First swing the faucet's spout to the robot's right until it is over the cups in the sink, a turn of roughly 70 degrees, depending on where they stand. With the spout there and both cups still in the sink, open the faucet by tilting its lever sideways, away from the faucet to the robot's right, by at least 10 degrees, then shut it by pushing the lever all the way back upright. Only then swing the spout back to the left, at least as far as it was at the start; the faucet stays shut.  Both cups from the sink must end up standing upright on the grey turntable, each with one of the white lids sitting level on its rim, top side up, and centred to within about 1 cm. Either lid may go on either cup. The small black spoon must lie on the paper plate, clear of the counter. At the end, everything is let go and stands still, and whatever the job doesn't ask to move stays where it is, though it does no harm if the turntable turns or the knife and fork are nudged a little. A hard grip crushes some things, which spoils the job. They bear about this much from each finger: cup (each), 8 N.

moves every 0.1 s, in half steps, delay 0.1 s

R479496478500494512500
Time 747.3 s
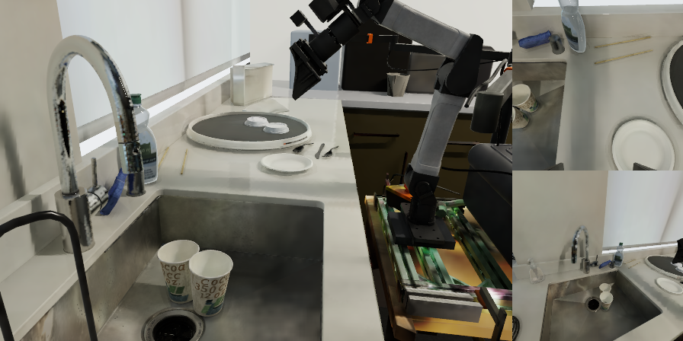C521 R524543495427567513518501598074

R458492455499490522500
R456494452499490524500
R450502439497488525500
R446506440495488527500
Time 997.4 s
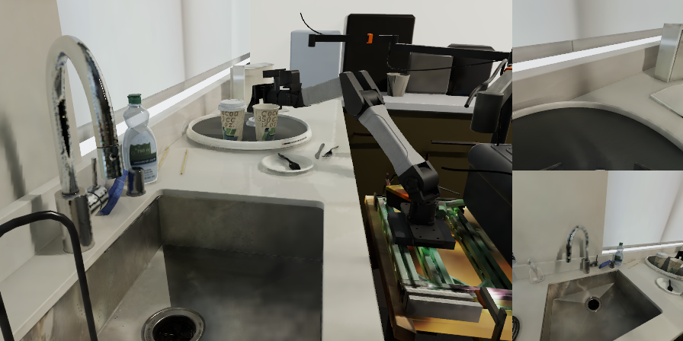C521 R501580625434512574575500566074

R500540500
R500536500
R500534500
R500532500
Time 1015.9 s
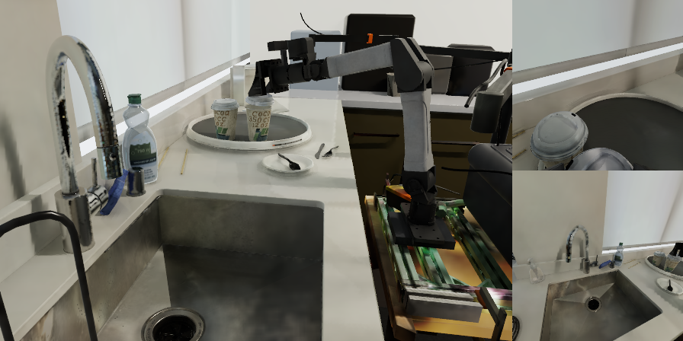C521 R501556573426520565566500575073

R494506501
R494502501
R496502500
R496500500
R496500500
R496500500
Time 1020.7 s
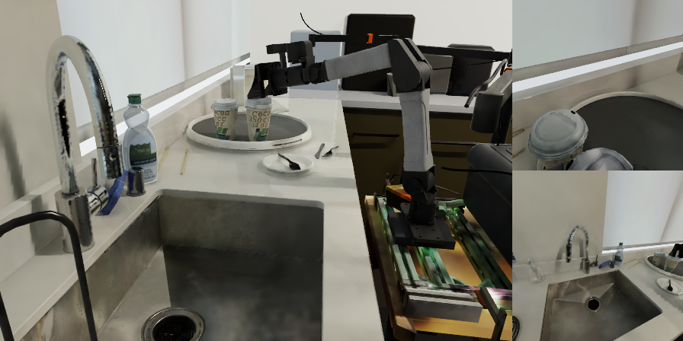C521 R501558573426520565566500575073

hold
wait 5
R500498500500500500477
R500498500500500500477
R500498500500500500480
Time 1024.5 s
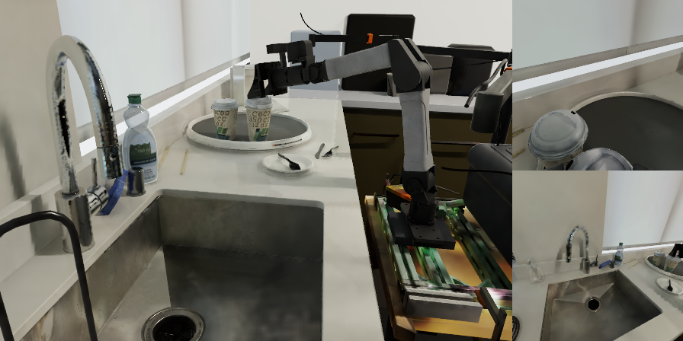C521 R501558573426520565566500575072

R500500500500500500480
R500500500500500500481
R500500500500500500481
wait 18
R500500500500500500505
hold
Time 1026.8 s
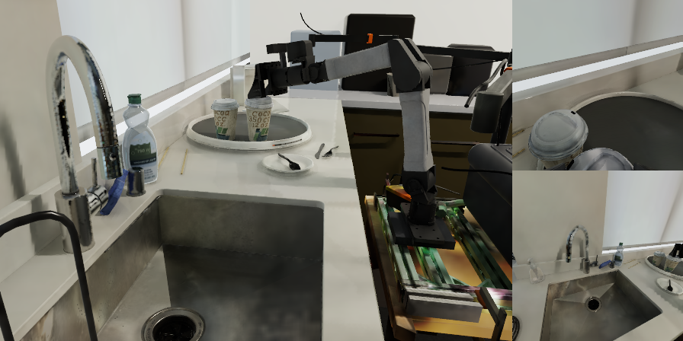C521 R501558573426520565566500575070

hold
hold
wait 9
R500500500500500500514
R500500500500500500505
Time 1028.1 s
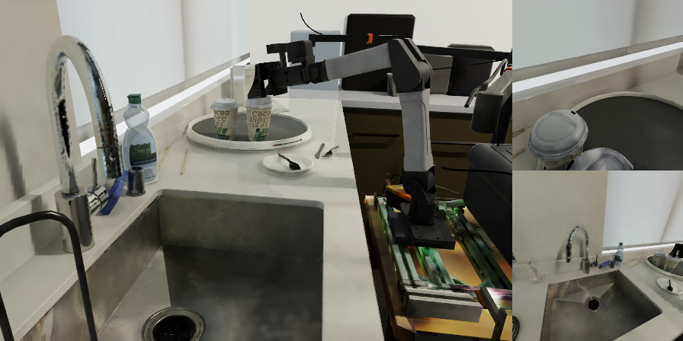C521 R501558573426520565566500575071

hold
hold
hold
hold
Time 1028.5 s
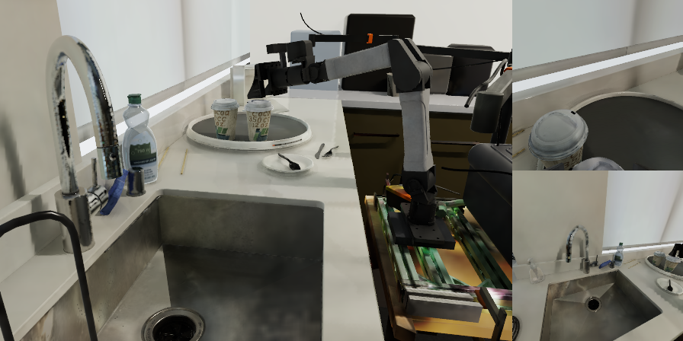C521 R501558573426520565566500575073

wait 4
R506486494497500495500
R513472490492500491500
R532466473490500487500
R551470457486500485500
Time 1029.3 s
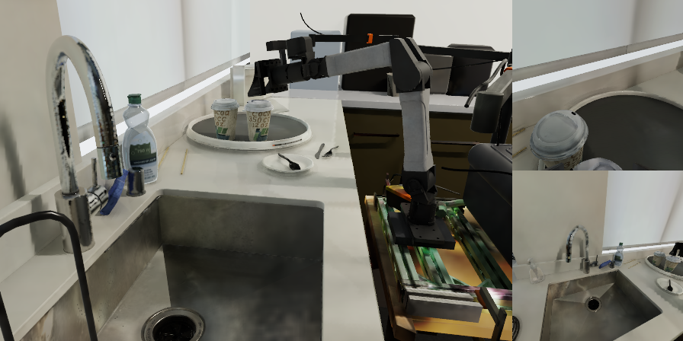C521 R501553572427522564566500575073

R565496445484500482500
R561510447484500482500
R552522455485500483500
R543540464485500483500
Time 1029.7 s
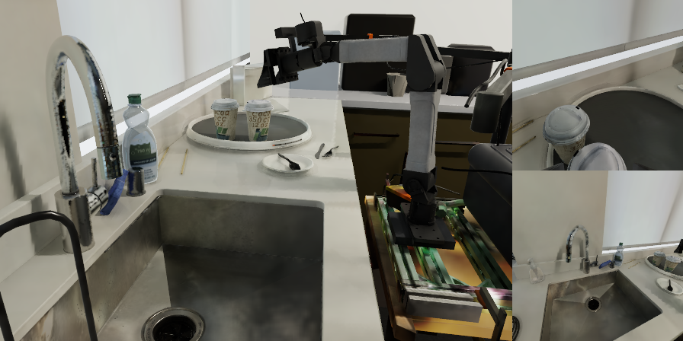C521 R510547565428528563566500575073

R531550474486500485500
R526556477488500484500
R525550480489500486500
R525542480491500489500
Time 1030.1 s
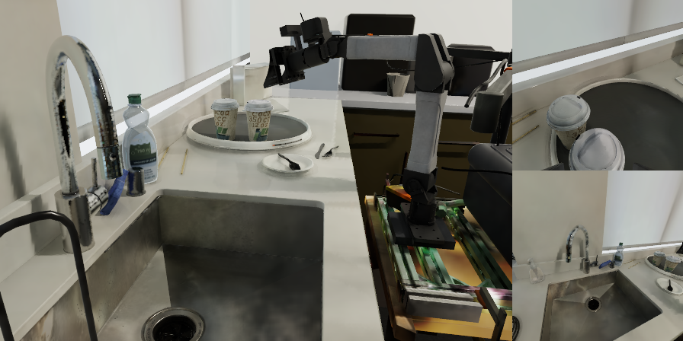C521 R514549562429533562566500575073

R525532480492500491500
R523528481493500493500
R522530482493500493500
R520534483492500491500
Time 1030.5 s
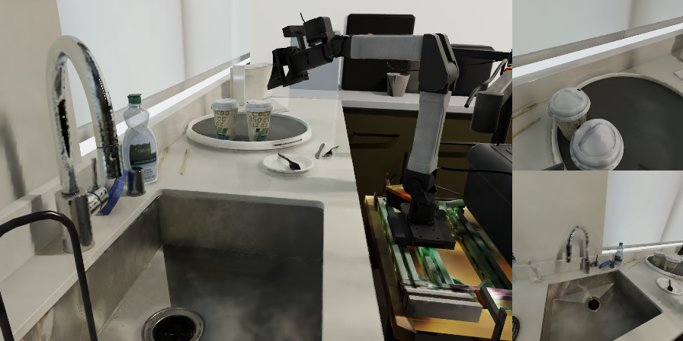C521 R516548560429534562566500575073

R515538486492500491500
R511538491493500493500
R507536493493500493500
R507534493493500493500
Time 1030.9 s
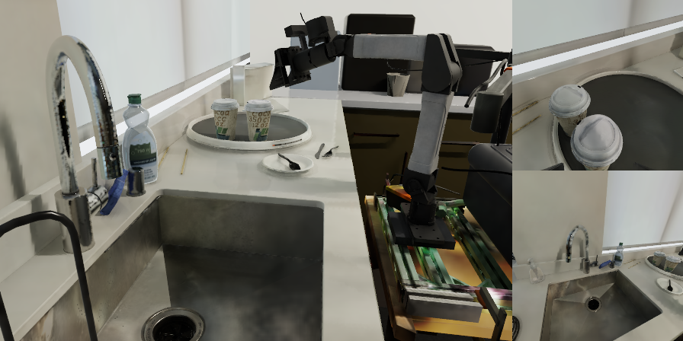C521 R517549559430535562566500575073

R506532494494500494500
R506530494494500494500
R505526497497500495500
R503516498
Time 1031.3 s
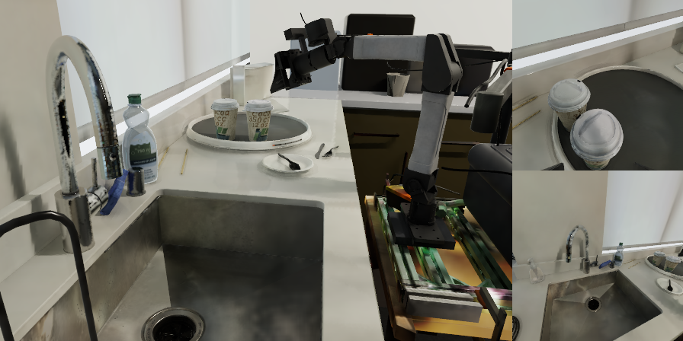C521 R518552558431539561566500575073

R502506499
hold
R500496500
R500496500
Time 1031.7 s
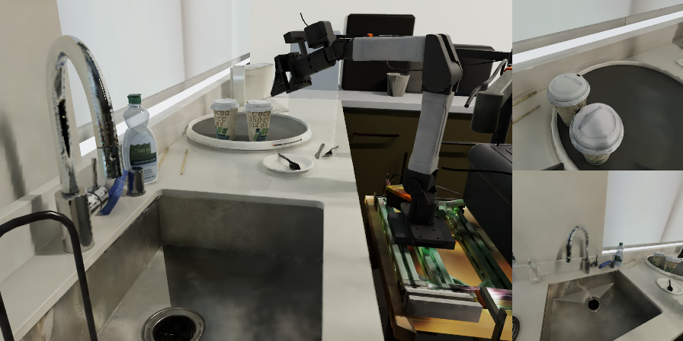C521 R518553558431539561566500575073

hold
hold
hold
hold
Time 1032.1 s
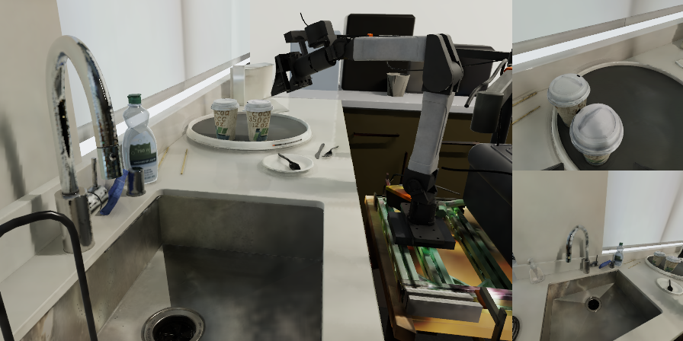C521 R519553557431539561566500575073

hold
hold
hold
hold
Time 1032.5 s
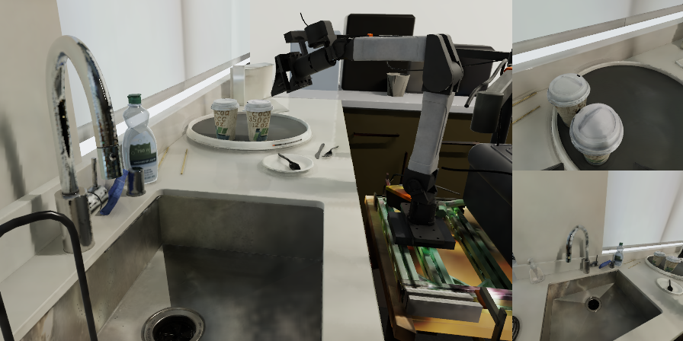C521 R519553557431539561566500575073

hold
hold
hold
hold
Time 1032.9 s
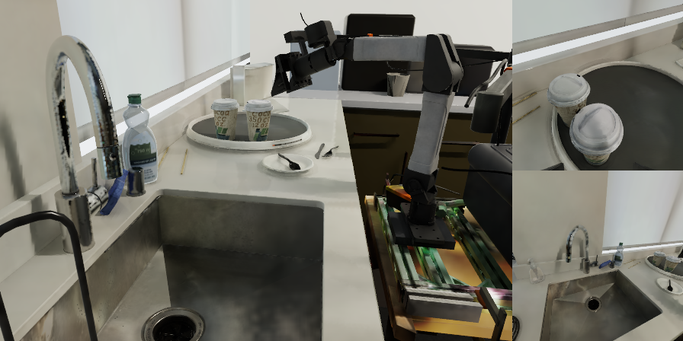C521 R519553557431539561566500575073

hold
hold
hold
hold
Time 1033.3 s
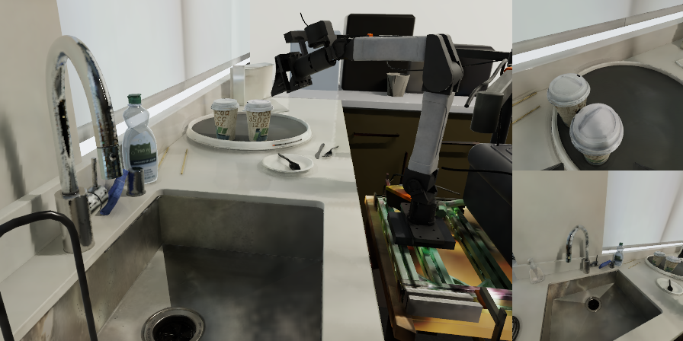C521 R519553557431539561566500575073

done
